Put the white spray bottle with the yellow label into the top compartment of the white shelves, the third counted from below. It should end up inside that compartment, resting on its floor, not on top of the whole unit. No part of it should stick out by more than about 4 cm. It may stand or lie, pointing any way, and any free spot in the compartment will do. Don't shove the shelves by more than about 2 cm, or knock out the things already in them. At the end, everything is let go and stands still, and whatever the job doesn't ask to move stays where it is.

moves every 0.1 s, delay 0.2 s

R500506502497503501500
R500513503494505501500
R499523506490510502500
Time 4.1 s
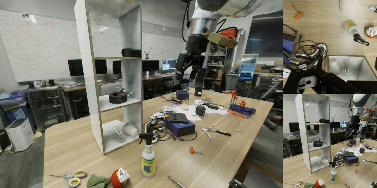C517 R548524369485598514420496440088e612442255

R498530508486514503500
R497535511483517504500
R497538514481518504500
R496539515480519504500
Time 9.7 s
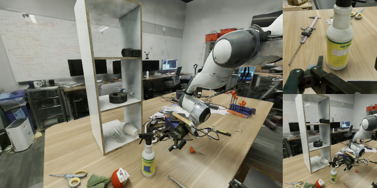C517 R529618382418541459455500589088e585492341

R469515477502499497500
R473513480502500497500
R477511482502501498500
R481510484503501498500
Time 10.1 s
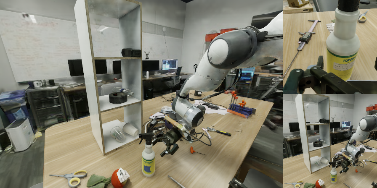C517 R516622376419540458454501589088e580494340

R485510485503500498500
R488509487503500498500
R491508489503500498500
R494508490503500498500
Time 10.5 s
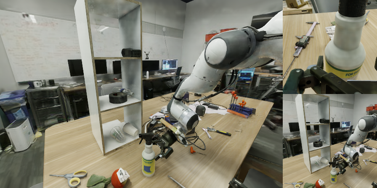C517 R509623372418540458455502589088e577494340

R495507491503500498500
R496507491503500498500
R497507492503500498500
R498507492503500498500
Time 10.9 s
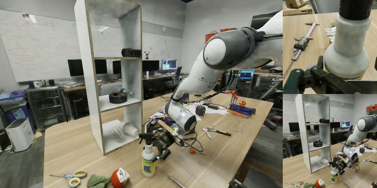C517 R506624371418540458455502589088e575495339

R498507492504499497500
R499506492504499497500
R500505493504499498500
R501504493503500498500
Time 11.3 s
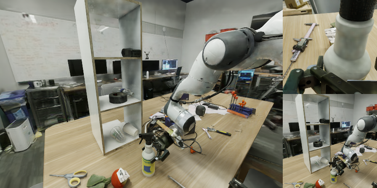C517 R504625370418540458455502589088e575495339

R502504494503500498500
R503505494503500498460
R504505494503500498460
R503503495503499499460
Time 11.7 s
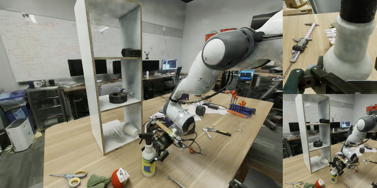C517 R503625369419540458455502589086e574495339

R502500496503499499460
R502499498502499499460
R502500498502500499460
R502500498501500499460
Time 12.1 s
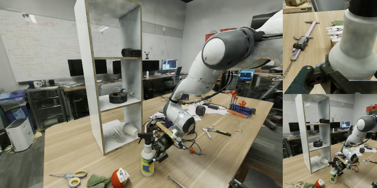C517 R504626369419541459455501589067e574495339

R502500499
R502500499
hold
hold
